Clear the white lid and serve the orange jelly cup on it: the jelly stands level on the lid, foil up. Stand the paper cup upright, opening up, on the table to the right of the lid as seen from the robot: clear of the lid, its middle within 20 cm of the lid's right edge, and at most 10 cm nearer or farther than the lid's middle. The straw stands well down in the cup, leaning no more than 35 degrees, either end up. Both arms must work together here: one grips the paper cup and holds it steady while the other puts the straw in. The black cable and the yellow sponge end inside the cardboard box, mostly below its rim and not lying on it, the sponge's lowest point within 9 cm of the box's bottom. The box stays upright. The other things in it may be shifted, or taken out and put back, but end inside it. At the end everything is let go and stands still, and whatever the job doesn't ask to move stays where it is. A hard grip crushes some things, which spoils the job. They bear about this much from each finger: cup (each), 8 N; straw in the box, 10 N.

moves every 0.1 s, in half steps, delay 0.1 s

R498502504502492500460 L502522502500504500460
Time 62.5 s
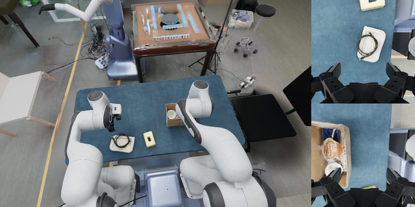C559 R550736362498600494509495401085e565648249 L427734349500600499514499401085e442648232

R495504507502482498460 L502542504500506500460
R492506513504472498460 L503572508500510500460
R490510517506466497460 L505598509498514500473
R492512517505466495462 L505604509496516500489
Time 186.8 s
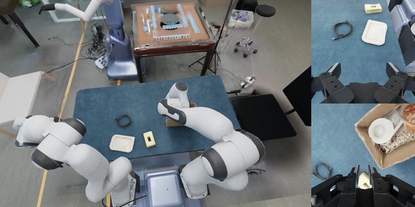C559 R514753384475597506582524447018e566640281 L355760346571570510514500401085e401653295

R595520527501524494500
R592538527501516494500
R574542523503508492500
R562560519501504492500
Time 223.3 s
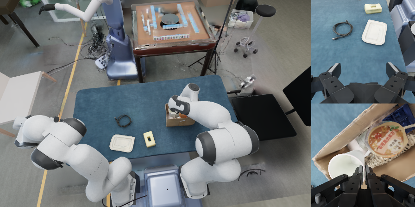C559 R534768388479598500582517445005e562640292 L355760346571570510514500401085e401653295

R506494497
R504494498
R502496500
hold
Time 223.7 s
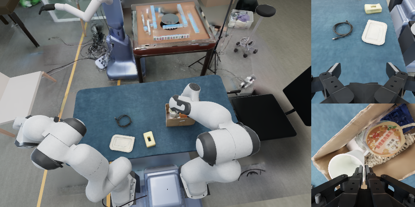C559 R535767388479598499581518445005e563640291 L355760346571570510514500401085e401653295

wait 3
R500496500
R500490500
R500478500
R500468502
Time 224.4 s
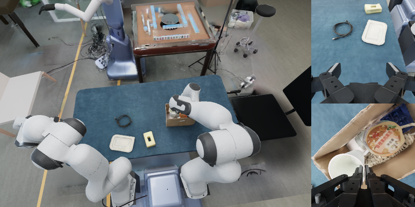C559 R535767387479598499582517445005e563640290 L355760346571570510514500401085e401653295

R500458502
R500454504
R498452502
R498452502
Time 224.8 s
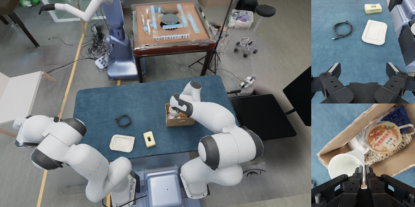C559 R535761387479598499582518446005e565640287 L355760346571570510514500401085e401653295

R496454502
R496454502
R496454504
R496454504
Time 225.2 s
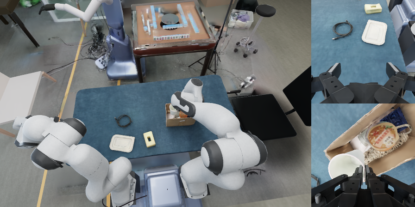C559 R535754387478598499582518446005e566640282 L355760346571570510514500401085e401653295

R496456504
R494456503
R494456501
R492454501
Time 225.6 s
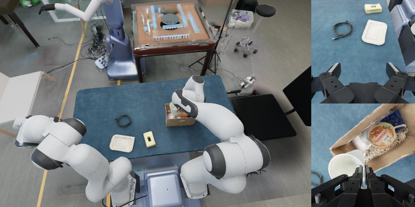C559 R536748387478598499582518446005e568640279 L355760346571570510514500401085e401653295

R490456501
R488458503
R486462502
R482468502
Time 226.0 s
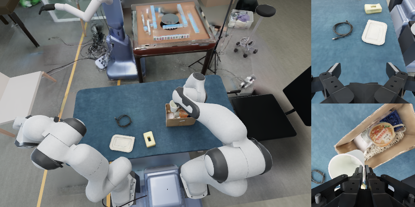C559 R535742387478598499582518446005e568641276 L355760346571570510514500401085e401653295

R482472500
R482478500
R484484500
R488490503
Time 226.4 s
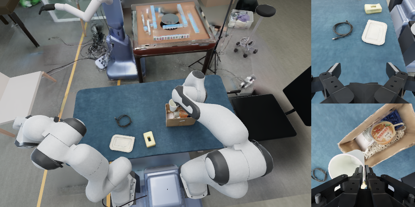C559 R533739387478598499582518446005e569641275 L355760346571570510514500401085e401653295

R490494503
R492496503
R492498503
R492498503
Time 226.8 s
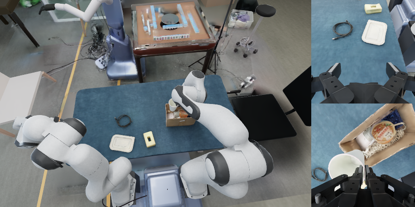C559 R533738387478598499582518446005e569641274 L355760346571570510514500401085e401653295

R494498503
R496498504
hold
hold
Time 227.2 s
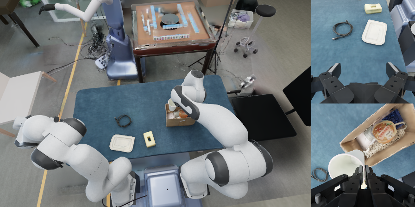C559 R532738387479598500582518445005e568641274 L355760346571570510514500401085e401653295

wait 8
R494502501
R490502501
R484502500
R480500500
R476500499
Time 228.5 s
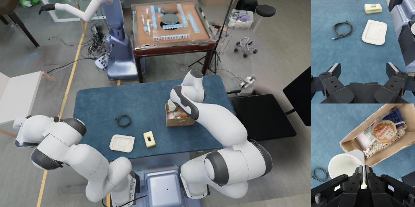C559 R531738386479598499582517446005e568641275 L355760346571570510514500401085e401653295

R472500499
R470498499
R468498500
R466498500
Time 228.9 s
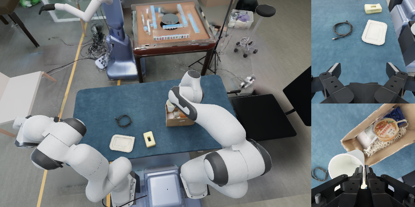C559 R529738386480598499582516446005e567641275 L355760346571570510514500401085e401653295

R464500500
R470500501
R470500502
R470500502502502504495
